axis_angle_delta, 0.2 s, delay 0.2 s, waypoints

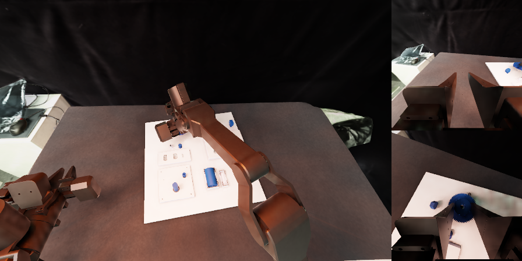R 549 26 58, 53 26 -81, 45 -89 0, 29. L 340 313 138, 93 18 -31, 19 -98 0, 23. Camera 164 -24 556, 59 -2 -81, -2 -100 1

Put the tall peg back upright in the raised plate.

right position: 0.0 0.0 1.4; rotation: 0.34 -0.94 0.00 0.4; gripper: 2.2
left position: 0.0 0.1 -0.1; rotation: 0.02 -0.99 0.11 0.2; gripper: 2.3
